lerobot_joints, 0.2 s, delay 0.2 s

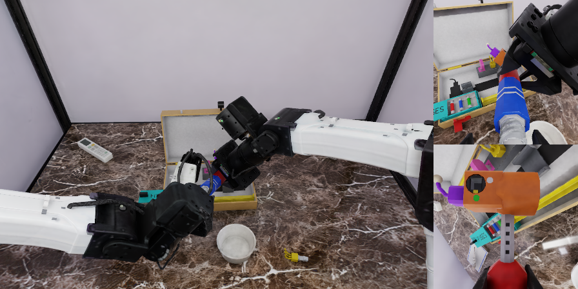R joints 54 113 96 -40 -1 91, 323 -5 144, 33 45 -83, -55 -63 -55, 30. L joints -74 91 60 -11 -47 -37, 228 41 180, 83 -30 -47, -31 -95 7, 54. Camera -169 -1 663, 76 0 -65, 0 -100 -1
{"right_j1.pos": 53.6, "right_j2.pos": 113.1, "right_j3.pos": 96.3, "right_j4.pos": -39.8, "right_j5.pos": -1.4, "right_j6.pos": 90.6, "right_grip.pos": 31, "left_j1.pos": -74.5, "left_j2.pos": 90.8, "left_j3.pos": 60.0, "left_j4.pos": -11.1, "left_j5.pos": -46.9, "left_j6.pos": -36.8, "left_grip.pos": 57}

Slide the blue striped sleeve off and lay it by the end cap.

{"right_j1.pos": 53.6, "right_j2.pos": 113.1, "right_j3.pos": 96.3, "right_j4.pos": -39.8, "right_j5.pos": -1.4, "right_j6.pos": 90.6, "right_grip.pos": 18, "left_j1.pos": -72.2, "left_j2.pos": 93.2, "left_j3.pos": 62.3, "left_j4.pos": -7.5, "left_j5.pos": -44.6, "left_j6.pos": -35.0, "left_grip.pos": 57}
